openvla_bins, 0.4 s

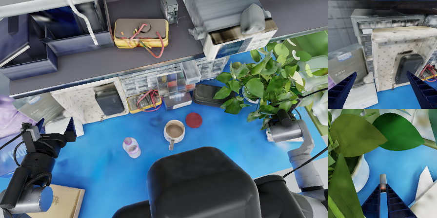R 565 -8 1043, 34 -38 86, 81 59 -6, 13. L -386 39 750, -2 -78 63, 100 -4 -1, 103. Camera 1021, 0 -39 -92

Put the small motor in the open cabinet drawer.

93 116 77 118 112 178 0 128 128 128 128 128 128 255
